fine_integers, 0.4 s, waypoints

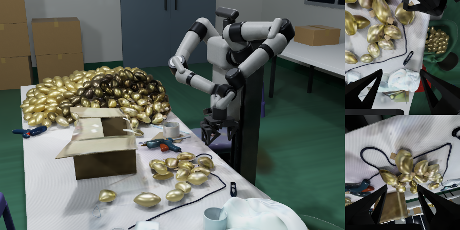R 226 293 118, 40 7 -91, 21 96 16, 71. L 247 458 195, 0 2 -100, -100 -1 0, 89. Camera 910 1764 828, -32 -88 -34, -94 34 0
22595,29254,11806,3327,27117,1641,7057,24684,45755,19507,-22175,22015,192,8905

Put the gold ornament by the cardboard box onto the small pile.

done
